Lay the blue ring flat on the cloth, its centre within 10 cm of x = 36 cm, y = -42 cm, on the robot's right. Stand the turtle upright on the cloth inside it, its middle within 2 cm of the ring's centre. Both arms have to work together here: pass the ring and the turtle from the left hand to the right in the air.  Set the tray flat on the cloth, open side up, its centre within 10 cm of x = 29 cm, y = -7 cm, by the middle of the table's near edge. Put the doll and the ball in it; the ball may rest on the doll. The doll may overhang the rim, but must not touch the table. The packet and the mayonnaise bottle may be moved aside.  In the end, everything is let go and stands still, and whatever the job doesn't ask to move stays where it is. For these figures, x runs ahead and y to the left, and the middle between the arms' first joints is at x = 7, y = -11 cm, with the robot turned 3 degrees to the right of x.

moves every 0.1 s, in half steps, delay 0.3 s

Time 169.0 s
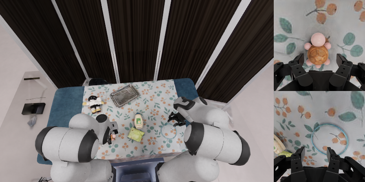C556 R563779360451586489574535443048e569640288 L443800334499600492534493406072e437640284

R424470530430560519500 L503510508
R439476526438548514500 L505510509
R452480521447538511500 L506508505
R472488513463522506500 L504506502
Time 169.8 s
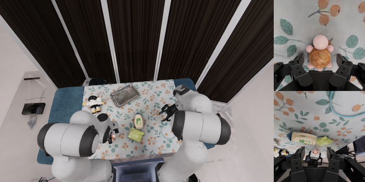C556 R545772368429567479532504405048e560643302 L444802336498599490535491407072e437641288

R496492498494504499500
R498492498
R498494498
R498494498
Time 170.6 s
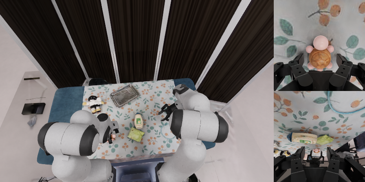C556 R544771368428566477529499404048e559644304 L444802336499599490535491407072e437641289

R500496496
R500498496
R500498496
R500500496 L498498496
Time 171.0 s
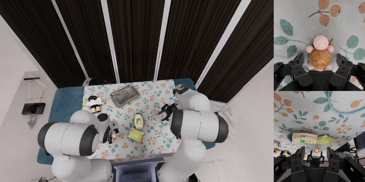C556 R545771368428566478529500404048e559644303 L444802336499600490535491407072e437641289

R498502496
R498502496
R498502496
hold
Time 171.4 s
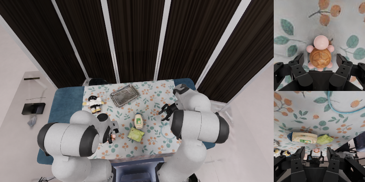C556 R545771368428566478530500405048e560644303 L443802336498600491535492407072e437641288

hold
hold
hold
hold
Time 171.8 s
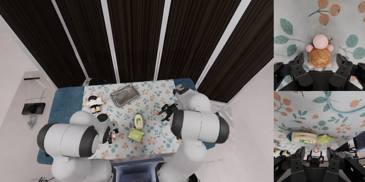C556 R545771368428566477530500405048e560644303 L443802336498600491535492407072e437641288

R500500502 L500500500500500500460
R500500502 L500500500500500500460
L500500500500500500460
L500500500500500500460
L501478506500500500460
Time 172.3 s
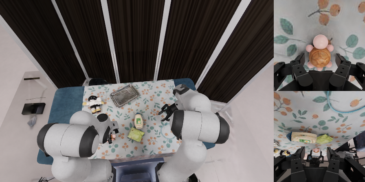C556 R545771368428566477530500404048e560643303 L443802336498600491535492407058e437641288

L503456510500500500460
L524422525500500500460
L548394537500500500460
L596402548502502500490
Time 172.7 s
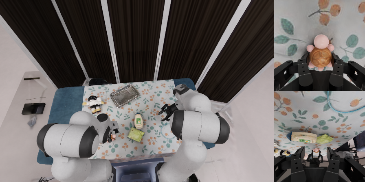C556 R545771368428566478530500404048e560643303 L443801336498600491536492407046e438640284

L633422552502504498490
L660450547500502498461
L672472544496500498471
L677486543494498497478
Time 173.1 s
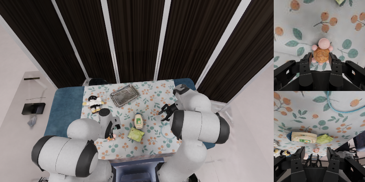C556 R545771368428566477530500404048e560643303 L452788342497600492534494406029e439639273

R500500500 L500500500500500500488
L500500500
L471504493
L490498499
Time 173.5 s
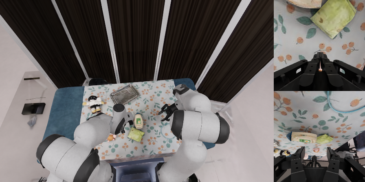C556 R544771368428566477530500405048e560643303 L473782348497600495531497405001e442639271

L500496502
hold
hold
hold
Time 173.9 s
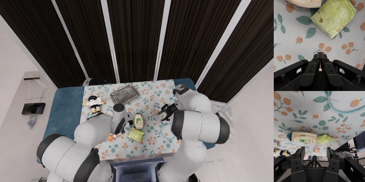C556 R544770368428566478530500404048e560643302 L470783347497600495532496405001e442639271

hold
L485504494502502502540
L467508489502502504540
L433518487503500508540
L404524492503500512540
L391526481505498513540
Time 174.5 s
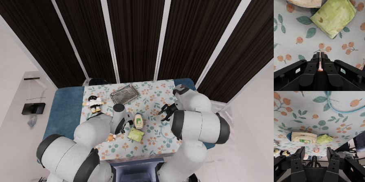C556 R544771368428566478530500404048e560643302 L469783346496600494532496405014e442639271

L393526467505498511540
L416522457505498509530
L434514455505500507521
L461506472508500503512
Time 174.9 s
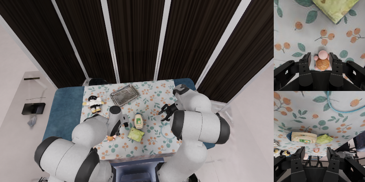C556 R544770368428566478530500404048e560643302 L455786343489599494532497405051e441639269

L477500488508502501500
L488498501506502501500
L493498505
L495500508
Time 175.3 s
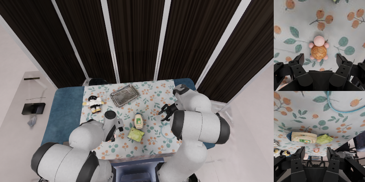C556 R544770368428566478530500404048e560643302 L448788336487599494533499406072e441639265

L495500506
L495502506
L496502504
hold
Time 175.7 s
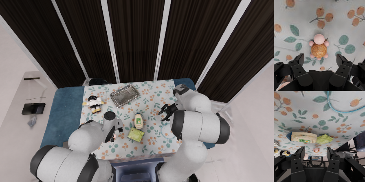C556 R544770368428566478530500404048e560643302 L447788337486599495533500405072e441639264

hold
hold
hold
hold
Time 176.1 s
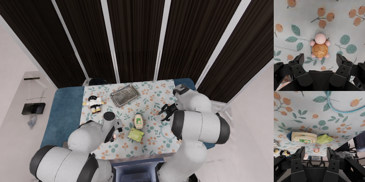C556 R544770368428566478530500404048e560643302 L447788337487599496532501405072e441639264

L498518500
L496534498
L494554495
L499572492
L505570490496494498500
L511566489494494495500
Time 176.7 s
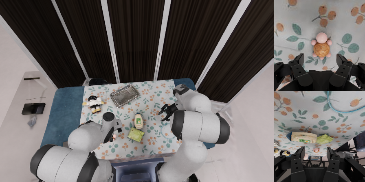C556 R544770368428566478530500404048e560643302 L445790337486599498531503405072e441639268

L515554492494494495500
L516544498496494496500
L517530506498492496500
L517518510498492496500
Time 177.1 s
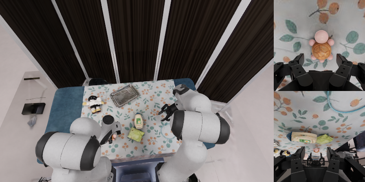C556 R544770368428566478530500404048e560643302 L443798336485599498530502405072e440640280

L517512512498494498500
L517506512498494498500
L515506510
L513506509
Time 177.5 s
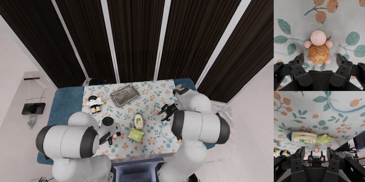C556 R544770368428566478530500404048e560643302 L443801335486599497530501405072e437641287

L511506507
L508504505
L504504500
hold
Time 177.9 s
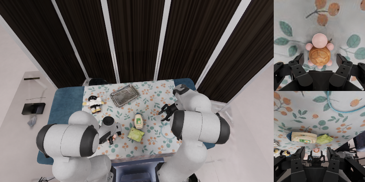C556 R544770368428566478530500404048e560643302 L444802336487599497532501405072e437641288

hold
L496498498
L496498500
L496498500
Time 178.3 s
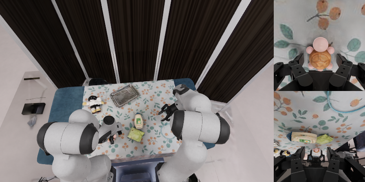C556 R544770368428566478530500404048e560643302 L445802336488599496533500406072e436641290

L496498500
L496496500
L496496500
L498496500
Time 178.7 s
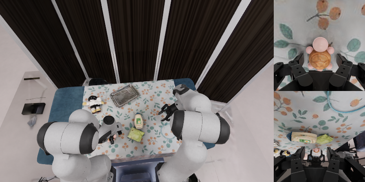C556 R544770368428566478530500404048e560643302 L445802336488599496533500406072e436641290

L498496502
L498496502
L496496502
L498496500
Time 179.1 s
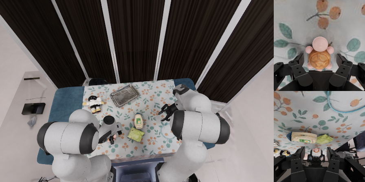C556 R544770368428566478530500404048e560643302 L445802336488599495534500406072e436641290

L498498500
hold
hold
hold
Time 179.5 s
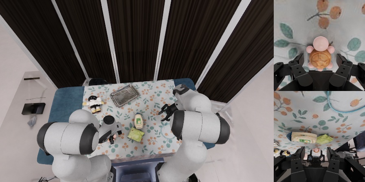C556 R544770368428566478530500404048e560643302 L445802337487599496533500406072e436641289

hold
L500500498500500500460
L500498500500500500460
L500498500500500500460
L500498500500500500460
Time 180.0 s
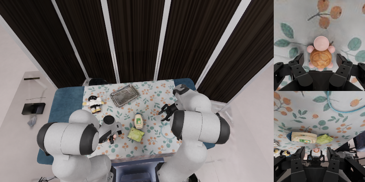C556 R544770368428566478530500404048e560643302 L445802337487599496533500406068e437641289

L498498500500500500460
L498500498500500500460
L498500498500500500460
R502502502497500506500 L502478504500500500460
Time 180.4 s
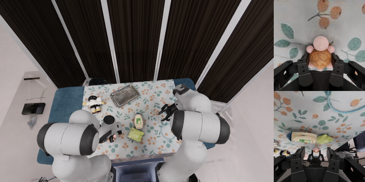C556 R544770368428566478530500404048e560643302 L445802337487599496533501405046e437641289

R502504502497500512500 L503456512
R504506504494498515500 L521422526
R505508507496498520500 L540394536506504503490
R505508513496498516500 L584402547506506503490
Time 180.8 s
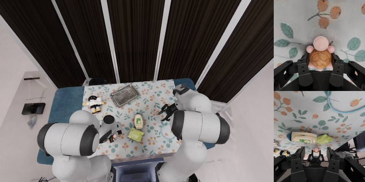C556 R544770367428566477529499404048e560644303 L445801337488599494534498406046e438641285

R505508515499498512500 L619420555506506503490
R501506514501498510500 L645448555
R499502514501498508500 L659472553
R497500514501498508500 L668488552
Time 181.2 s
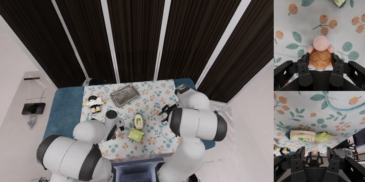C556 R545771366425561476529498404048e559645306 L455788342487599497531501405046e443639272

R499500512 L672496552496496498490
R501502508 L671502556494496497490
R502502504 L673504558494496497490
L673506560492494497490
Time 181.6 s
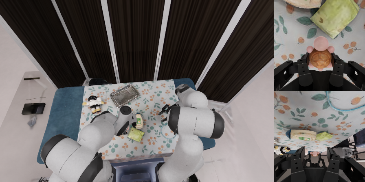C556 R545771368423559476530499405048e558646309 L477781348486599500529504404046e446640273

L674506562492494499490
L668508564492494499490
L664510563494494499490
L639514559494494499490
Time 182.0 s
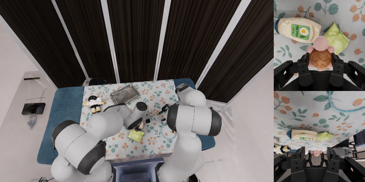C556 R545772368423559475530499405048e557647311 L501779354487599500527504404046e448642286

L611518554496494500490
L568522545496492500490
L534524538498492502490
L513522531498492502490
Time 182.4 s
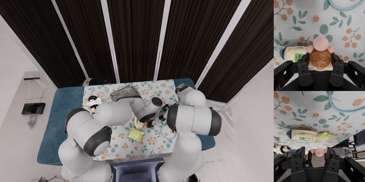C556 R545772368423559475530499405048e557647311 L523776358488599498527502404046e451647300

L503520528500494502490
L503516526502494502490
L503514524502494502490
L504514521
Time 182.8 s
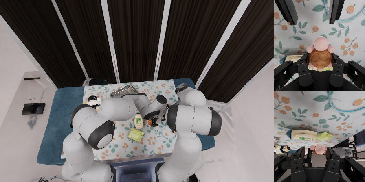C556 R545772368423559475530499405048e557647311 L527778360488599496528500404046e453650306

L505512513
L503508506
R500502496 L502502502
R500502496
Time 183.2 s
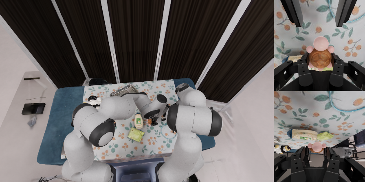C556 R545771369423558475530500405048e557647311 L527779363487599497530501405046e453651308

R500502496 L500494498
R500502496 L498494498
L498496498
L496496500
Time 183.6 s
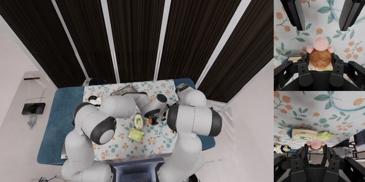C556 R545771368423558475530500405048e557647311 L528780363487599496530500405046e453652310

L496496500
L496496500
L496496500
L496496500
L496496500
L496498500
L496498498
L496500498
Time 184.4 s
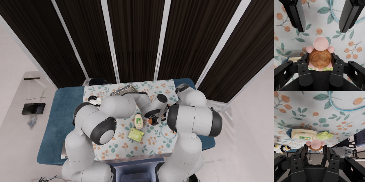C556 R545771368422558475530500405048e557647310 L528779363487599497530501405046e453652309

L496502498
L496502496
L496502498
hold
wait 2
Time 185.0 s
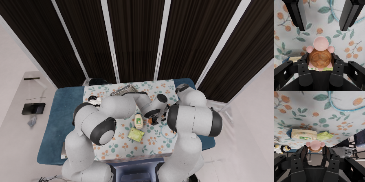C556 R545771368423558475530500405048e557647310 L527779363487599497530501405046e453651309

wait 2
R482512496504500496500
R463524490507500495500
R449532487506500497500
R441534486
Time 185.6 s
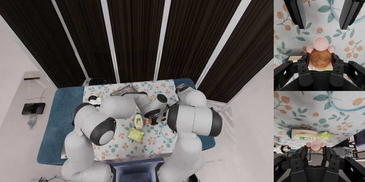C556 R545772368423559476530500405048e557646310 L527779363487599497530501405046e453651309

R449530491
R460526494
R474518499
R485512505
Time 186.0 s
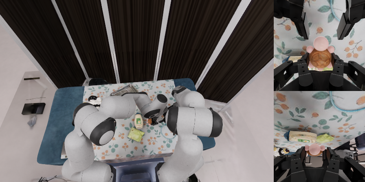C556 R539776366425561476530500405048e556646309 L527779363487599497530501405046e453651309

R491508507
R493506509506500503500
R493506507506500503500
R493506507506500503500
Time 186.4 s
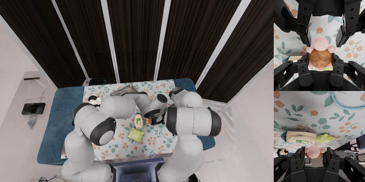C556 R536778365425561476530500405048e556646309 L527779363487599497530501405046e453651309

R493506505
R496508504
R498508502
R500508500
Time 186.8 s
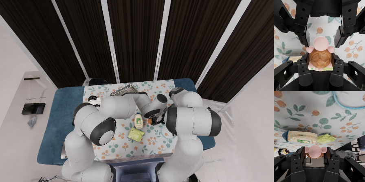C556 R536777365424561478529502404048e555646309 L527779363487599497530501405046e453651309

R502506500
R502504500
hold
hold
